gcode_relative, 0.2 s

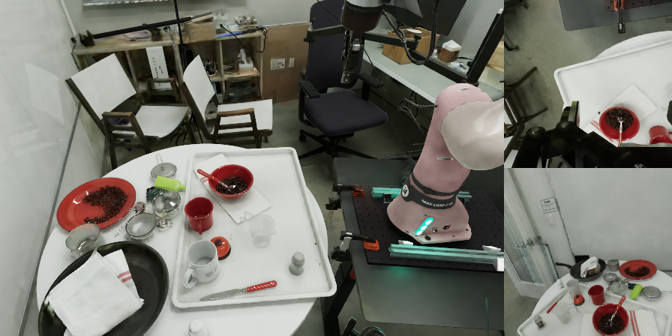R 270 -109 499, -1 -21 -98, 15 97 -21, 83. Camera 444 570 778, 6 -74 -67, -100 -8 0

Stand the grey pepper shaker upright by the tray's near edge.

G91 G1 X5.0 Y17.1 Z-17.8 A0.9 B0.1 C0.3 S82.8
